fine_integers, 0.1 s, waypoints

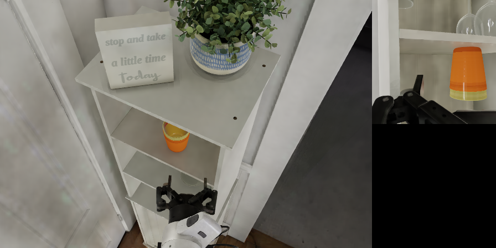R 513 69 298, 93 14 -34, -15 99 1, 88. Camera 141 -3 1131, 54 11 -83, 22 -98 1
51305,6941,29825,-1366,19148,1036,8800

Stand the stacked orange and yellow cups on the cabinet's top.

52435,7894,29707,-1413,19244,968,8800
